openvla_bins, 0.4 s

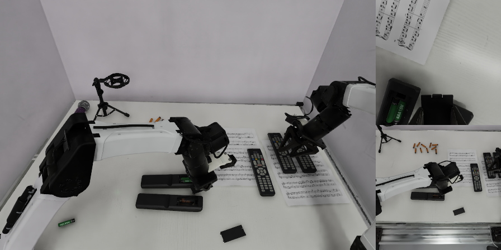R 313 82 733, -51 65 57, -86 -39 -33, 44. L 50 181 719, 22 65 73, 39 63 -68, 30. Camera 670, 2 -76 -65

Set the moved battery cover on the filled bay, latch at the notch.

128 128 128 128 128 128 120 107 115 144 130 154 149 69
